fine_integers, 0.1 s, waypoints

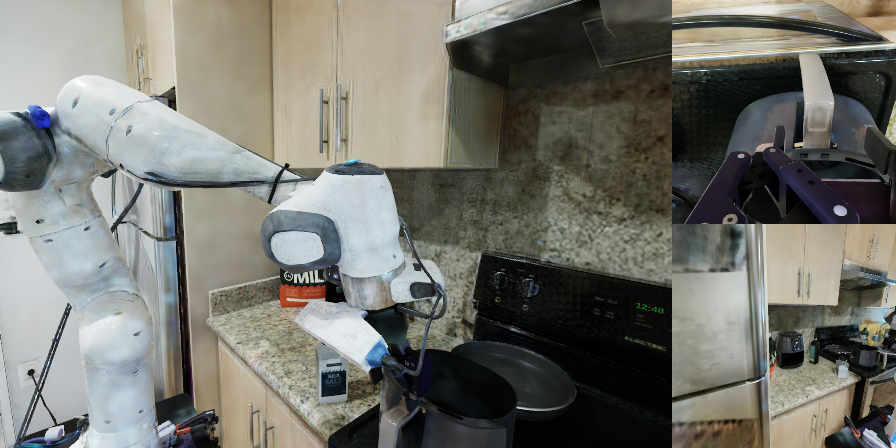R 321 -418 243, 25 0 -97, 1 100 0, 70. Camera -32 -728 569, 60 78 -15, 79 -61 1
32089,-41796,24251,124,28910,-47,7012

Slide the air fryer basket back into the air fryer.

32093,-41670,24106,140,28744,-30,6812
